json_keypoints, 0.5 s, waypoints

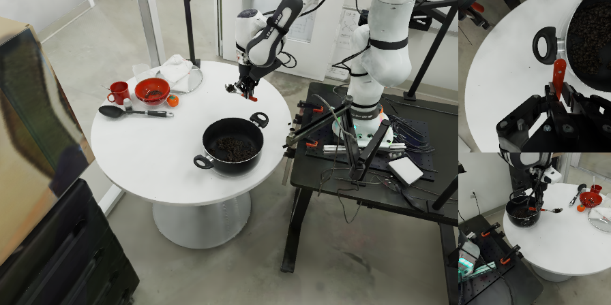R 415 -33 198, -6 3 -100, 55 83 -1, 14. Camera 205 1025 1104, 17 -62 -76, -97 -26 -1
{"arm": {"points": [422.4, -36.2, 317.8, 405.4, -47.0, 198.2, 424.5, -18.5, 197.9]}}

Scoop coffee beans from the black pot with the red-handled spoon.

{"arm": {"points": [412.1, -141.8, 260.5, 403.3, -149.0, 140.6, 414.0, -131.6, 140.6]}}
